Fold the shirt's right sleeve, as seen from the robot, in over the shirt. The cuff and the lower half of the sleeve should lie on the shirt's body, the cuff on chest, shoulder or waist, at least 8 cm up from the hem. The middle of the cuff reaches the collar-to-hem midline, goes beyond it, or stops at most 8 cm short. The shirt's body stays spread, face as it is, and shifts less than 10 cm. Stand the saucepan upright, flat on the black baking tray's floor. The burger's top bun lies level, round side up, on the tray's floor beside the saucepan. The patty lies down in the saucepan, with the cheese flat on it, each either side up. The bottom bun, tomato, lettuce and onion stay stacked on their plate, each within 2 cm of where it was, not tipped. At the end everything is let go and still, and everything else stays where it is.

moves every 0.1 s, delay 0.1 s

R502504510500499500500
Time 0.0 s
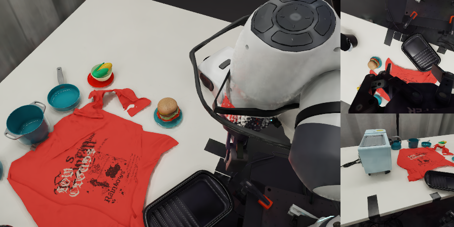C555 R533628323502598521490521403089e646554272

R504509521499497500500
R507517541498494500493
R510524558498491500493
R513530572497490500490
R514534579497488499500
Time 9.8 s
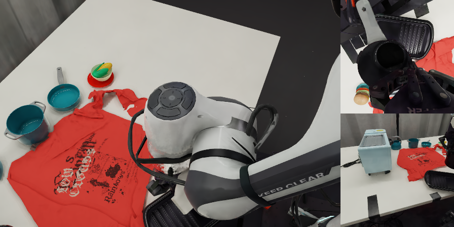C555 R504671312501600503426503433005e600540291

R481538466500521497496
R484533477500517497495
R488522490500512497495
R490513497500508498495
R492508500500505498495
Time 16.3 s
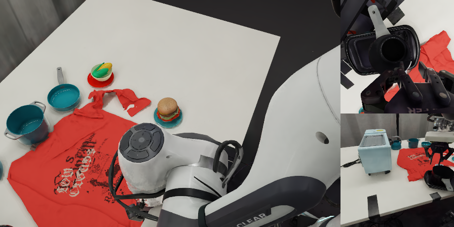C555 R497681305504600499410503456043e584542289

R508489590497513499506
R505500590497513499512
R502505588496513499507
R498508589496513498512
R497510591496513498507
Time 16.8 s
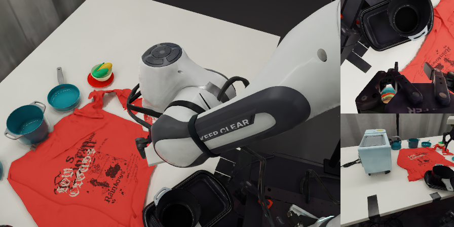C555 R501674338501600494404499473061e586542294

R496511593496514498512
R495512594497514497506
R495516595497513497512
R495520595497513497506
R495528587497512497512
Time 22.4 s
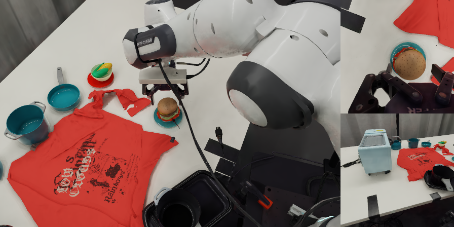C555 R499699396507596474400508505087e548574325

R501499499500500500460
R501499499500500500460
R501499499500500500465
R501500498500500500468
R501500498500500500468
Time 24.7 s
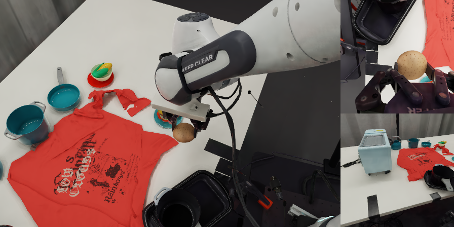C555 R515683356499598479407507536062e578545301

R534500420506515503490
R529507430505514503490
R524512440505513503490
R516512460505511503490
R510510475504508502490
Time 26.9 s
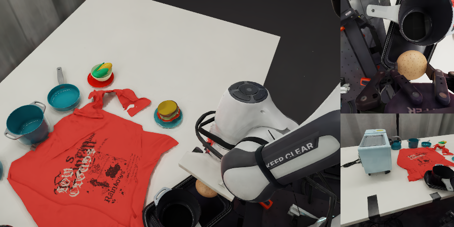C555 R529689323490599488418499558062e604540291

hold
hold
hold
hold
hold
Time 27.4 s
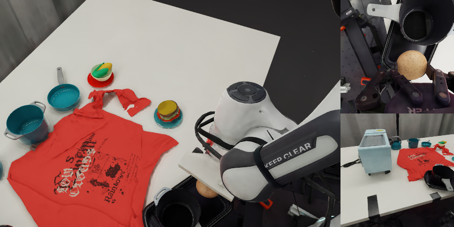C555 R530690323491599487418500558062e602540292

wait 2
R500509499
R499518498
R497531496
R494542495
R494547497
R495548502503498499490
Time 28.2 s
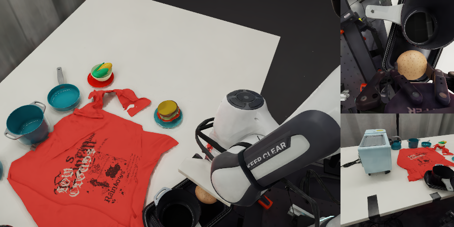C555 R529697320490598484419501559062e594541293

R497540507505497498490
R498532510505497498490
R498524509505498499490
R499518507505499500490
R500512506504499500490
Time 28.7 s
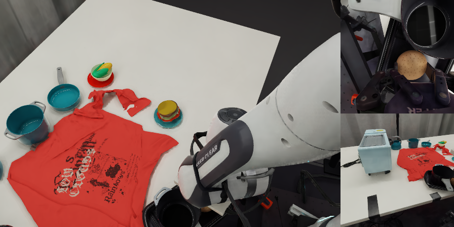C555 R527709319492598484419503558062e572546292

R502507506504499500490
R502503506504499501490
R503501506504499501490
R503501505504499501490
R503501505504499501490
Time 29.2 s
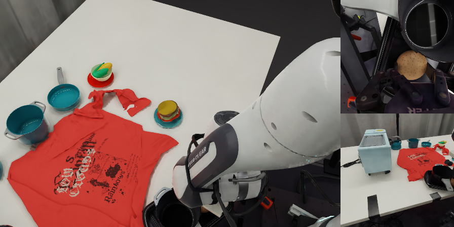C555 R527711319492598484419503558062e568547291

R504501504503499501490
R504501502
R504500501
R504500501
R504500501
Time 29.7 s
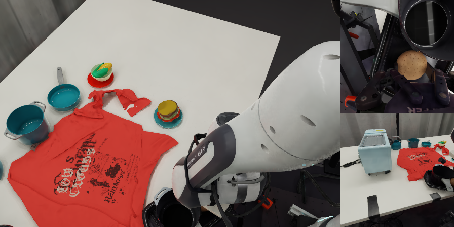C555 R527711320491599487418500557062e568547291

R504500501
R504500500
R503500500
R503500499
R503500499
R502500499
R502500498
R501500498
R501500498
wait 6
R500500499500500500514
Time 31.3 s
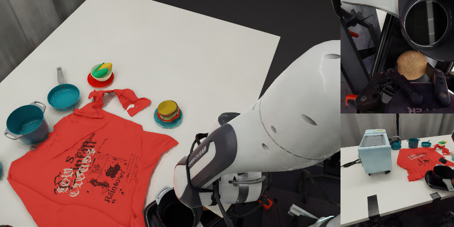C555 R528711321491599488418500557062e568547291

R500500499500500500512
R499500499500500500512
R497499500500500500506
R494498502
R493498503
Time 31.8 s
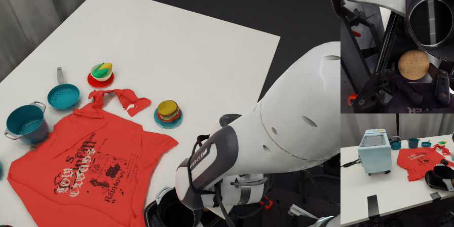C555 R530711320492599487418501557074e568547291

R493498503
R494498503
R495499502
R498499501
hold
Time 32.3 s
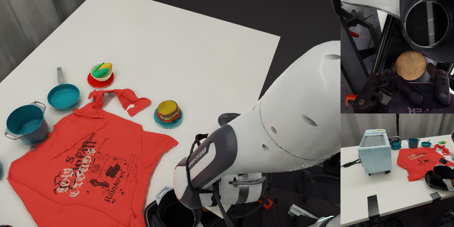C555 R528711320491599487418500557074e569547291

R501488500
R501476500
R501456498
R502438492498502502500
R503425490497502503500e627479498
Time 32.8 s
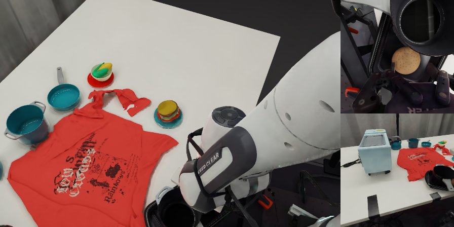C555 R526706323494599490417500556074e576545292

R504415492496503503500e633486486
R498423519498505501500e594491487
R491437545499507498500
R484463565500507496500
R477486577500506492500
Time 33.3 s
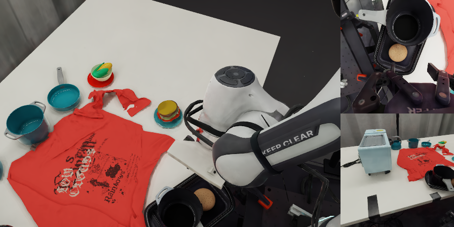C555 R522680332490599488420499560074e602540293

R474502585500505489505
R472511589499503488505
R469515591499503488505
R466516591498503489500
R464520590498503489500
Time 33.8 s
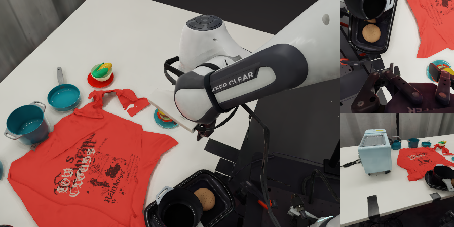C555 R514676360497600492425503566080e586543299

R463524589497503490500
R466532580497502491500
R468538571497502491500
R474539551497501493500
R477536535496500495500
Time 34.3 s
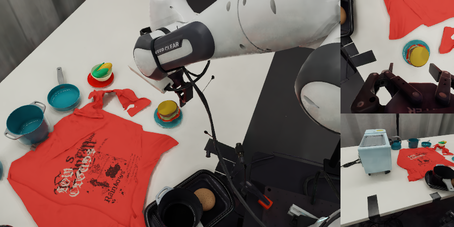C555 R504682390507600493430509571080e561555310

R482527518496499497500
R487517506495499499500
R490510499495499500500
R492506495495499501500
R494506494495499501500
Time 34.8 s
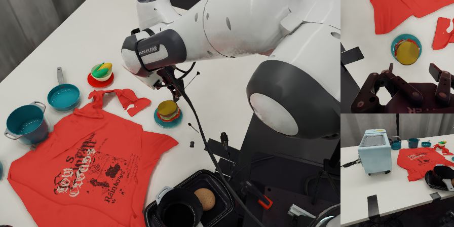C555 R500688399511599494431512571080e552565316

R494507493495499501500
R496507495496499501500
R497506497
R499504499
hold
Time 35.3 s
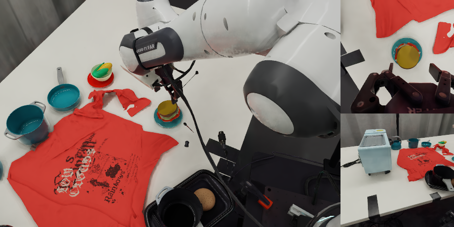C555 R499690397510599490430514570080e551566317

hold
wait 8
R502507498
R503516497
R504525496
R504533496
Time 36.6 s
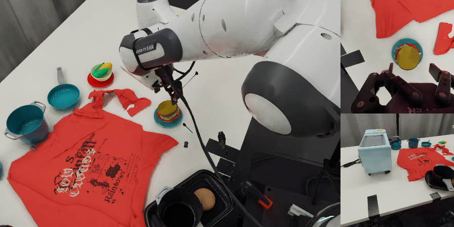C555 R499691396510599489430515570080e551567317

R503533499
R502530501
R501525502
R500521502
R499515503
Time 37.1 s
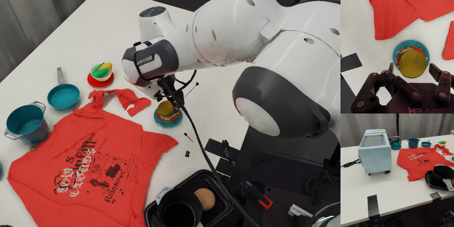C555 R500700395511599488431517570080e548570319

R499510503
R499507503
R499505504
R499505503
R499505503
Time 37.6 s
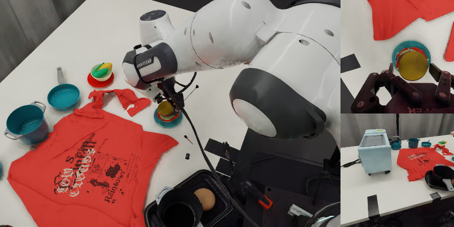C555 R500702395511599488431516570080e548571319

R500505502
R500504501
R500502501
hold
hold
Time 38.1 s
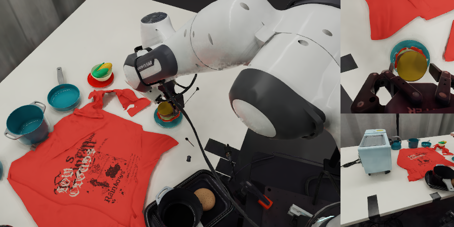C555 R500704395510599490430514570080e548571319

hold
R500499500500500500460
R500499500500500500460
R500499500500500500460
R500499500500500500463
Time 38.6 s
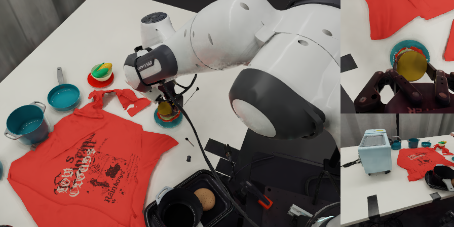C555 R500703395510599490430514570066e548571319

R500500499500500500466
R500500500500500500466
R500500499500500500466
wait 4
R499489500
R498478500
R498464493
R500451485501498500490
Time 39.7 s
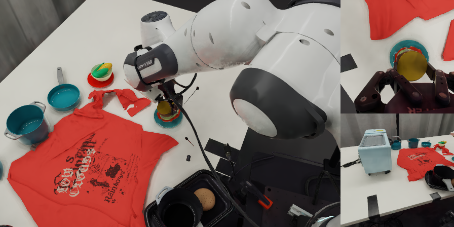C555 R499702396509599490430513570065e549569318

R505440465501497500490
R511434448501496499490
R516442428501496499490
R519452415501497500490
R522468407502498500490
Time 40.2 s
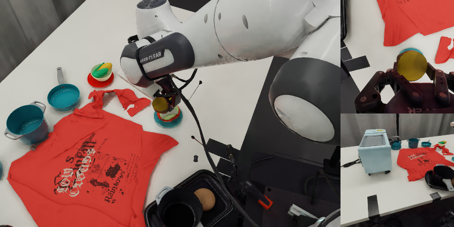C555 R497684384506600492426510566065e558557309

R523481405503498501490
R523489406504498501490
R521493407504497502490
R519493409504497503490
R518492411504498503490
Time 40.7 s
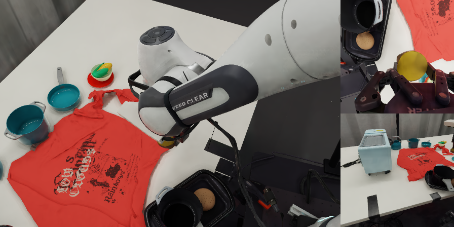C555 R502680350506600495422508562065e577545297

R517493413504498504490
R516494415504498504490
R515499424504498504490
R513504433503499503490
R510507453503500503490
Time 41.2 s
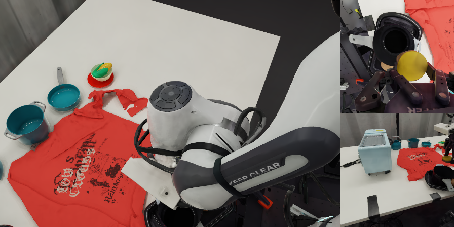C555 R507680317503600497418504558065e592541291

R508508469503500502490
R505505486503501502490
R502501496503501501490
R500497501502502501490
R499495502502502501490
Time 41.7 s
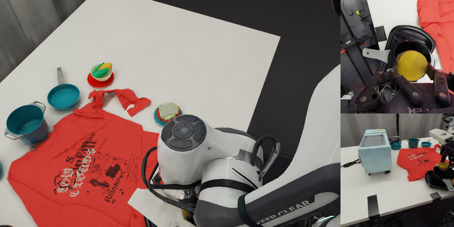C555 R509684306501600498417502556065e595540290

R499495502502502501490
R499495502502502501490
R500496501
R501497501
hold
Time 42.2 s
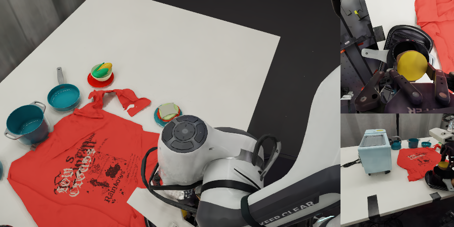C555 R509683306500600500418500557065e596540290

hold
hold
hold
hold
hold
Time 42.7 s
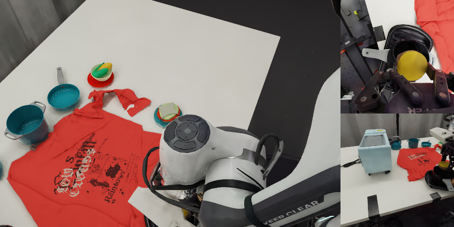C555 R509683306500600500418500557065e596540290

R500509500
R501516500
R501524500
R500530501
R499534501
R497535501
R497534501
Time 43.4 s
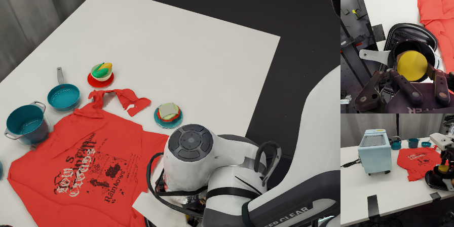C555 R511689306499600501418499557065e591541290

R496532501
R496528502
R496524502
R495517503
R495511502
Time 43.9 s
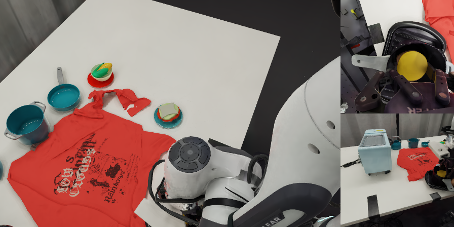C555 R511698306499600501419499558065e581542289

R494507502
R494505502
R494505502
R494505501
R495505501
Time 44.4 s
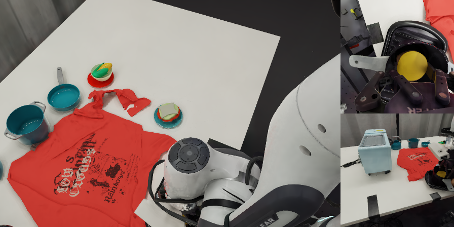C555 R511699306499600500419499558065e579543289

R496505501
R498503500
hold
hold
hold
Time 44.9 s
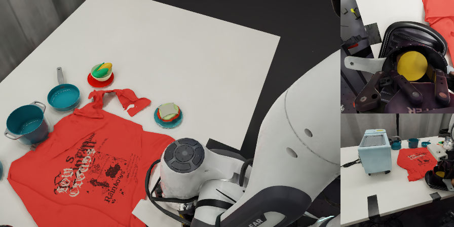C555 R509701306500600500418500557065e576544289

hold
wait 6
R501498500500500500514
R501499500500500500506
R501499500500500500506
hold
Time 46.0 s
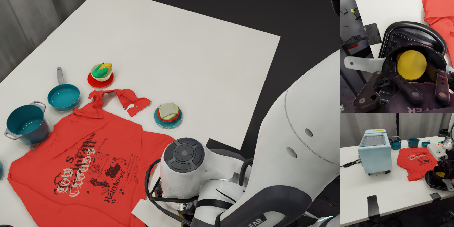C555 R509700307500600500418500557070e576544289

hold
R502500499
R502500499
R502500499
hold
hold
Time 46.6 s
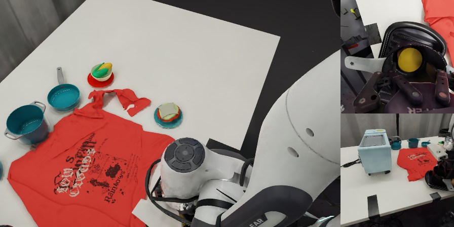C555 R509700306500600500418500557070e577544289

hold
R500489500
R500477500
R501464500
R502454501
R501448505500500499500
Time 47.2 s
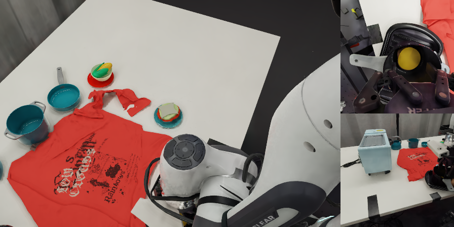C555 R509695306500600500417500556070e582542289

R500446509500498499500
R493454526500488500500
R487463541501479500500
R480478563501474499493
R475489578501473498493
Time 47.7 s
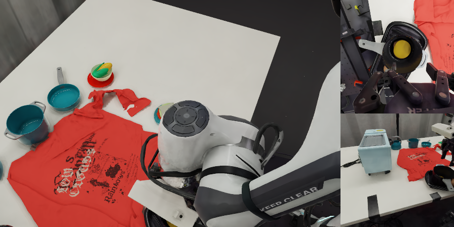C555 R507678312498600499411498545069e598540291

R470498587501471497491
R466505590501470496500
R463510590501468495494
R461512590501467495500
R459513590501467495494
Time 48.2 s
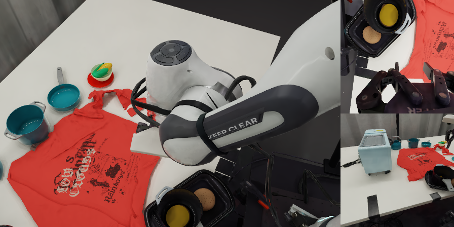C555 R498673342496600499401496509057e587542295

R459513591501467495500
R458515591501466496494
R458516591501466496500
R457525588500465496494
R457534586500465497500
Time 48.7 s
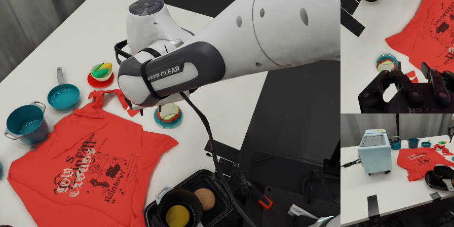C555 R487673375497600501405498468049e565551303

R459544575499467497493
R462550566499470497500
R468548549498476497500
R472542535498482498500
R477530520498488499500
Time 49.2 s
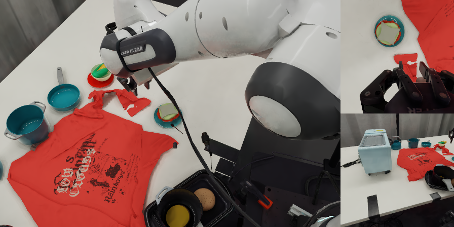C555 R478683400499600501423500436042e550566316

R481520509498493499500
R485513502498496499500
R488510499498497500500
R490511498
R492512498
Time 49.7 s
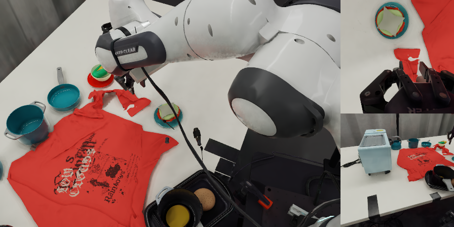C555 R475686404500600501427500431042e547573321

R494512499
R495510500
R497506501
hold
R500498500
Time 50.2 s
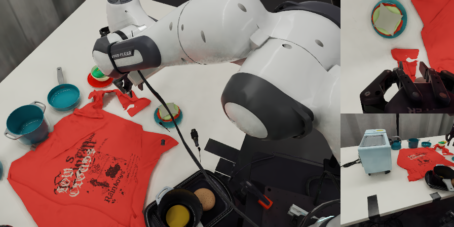C555 R473690403500600500428500430042e545575322

R501496500
R502497499
R502498499
R502498498
R502498498
R502498498
R502498498
R502498498
R502507499500501500500
R503517501
R503532503500502500500
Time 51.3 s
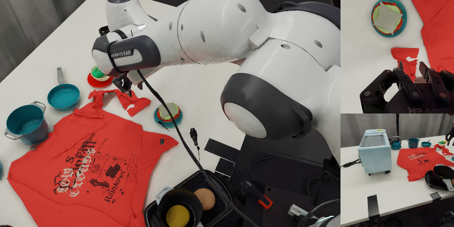C555 R473690404500600499428499430042e545576322

R501545506501503500500
R499550508
R496551508
R494541508
R492531508
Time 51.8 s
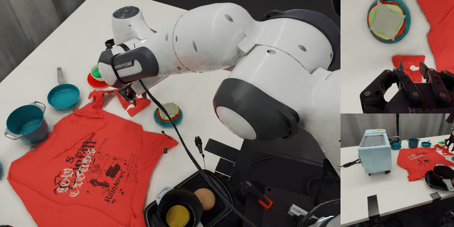C555 R475703403502600498427499432042e543580324

R491522509503500502500
R491518509503500502500
R491514509
R492511509
R492509509
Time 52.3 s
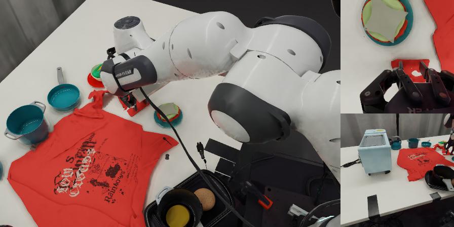C555 R475709403502600498427500432042e541584325

R492508509
R492508509
R492509508
R493508507
R495507505
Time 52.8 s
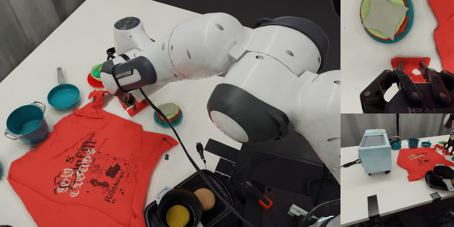C555 R474709404501600499427500432042e541585325

R497504503
R498504502
R499504501
R499504501
R500503500
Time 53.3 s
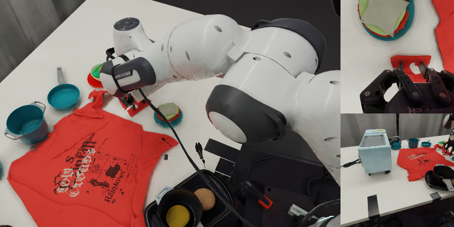C555 R473710405500600500427500432042e541586326

R500503500
R500503500
R500503500
R500503500
R500503500
R500503500
R500503500
R500503500
R500503500500500500460
R500503500500500500460
R501504500500500500461
R504503499500501499471
R505503499500500499481
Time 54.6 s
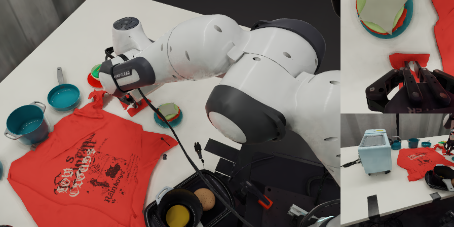C555 R472709405499600500427499432014e541586326

R505503498499500499491
R505503498499500499493
R505503498499500499492
R505503498499500498493
R505503498
R505503498
R505503498
R505503498
R505503498
R505503498
R505503498
R505503498
R505503498
R505503498
R505503498
R505503498
R505503498
R505503498
R505503498
R505503498
R505503498
R505491497
R505480497
R502466489499502498492
R499453482499504498492
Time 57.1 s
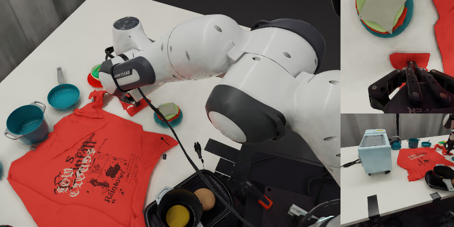C555 R472709406498600501427499432008e541585326

R494445463499508498492
R491441447499512497492
R490451432498514496492
R492462423498514495492
R494475421499513495492
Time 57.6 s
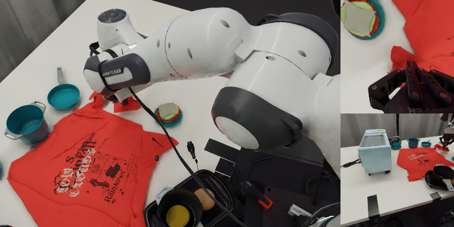C555 R462696394496600500420497440008e541578319

R497483423499512495492
R497490426500512495492
R496493430501512496492
R495497433502513497492
R495501436502513497492
